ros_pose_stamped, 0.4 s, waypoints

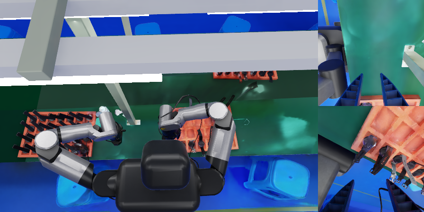R 217 -100 189, -23 -18 -96, 59 -81 1, 56. L 250 233 201, 0 0 -100, 100 2 0, 30. Camera 28 -13 1344, 35 0 -94, -2 -100 -1
right_pose: {position: {x: 0.2168, y: -0.1004, z: 0.1887}, orientation: {x: 0.940, y: 0.306, z: -0.140, w: 0.048}}
right_gripper: {position: 0.0559}
left_pose: {position: {x: 0.2504, y: 0.2329, z: 0.2009}, orientation: {x: -0.699, y: -0.715, z: 0.000, w: 0.003}}
left_gripper: {position: 0.0298}

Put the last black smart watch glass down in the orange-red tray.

finished: true
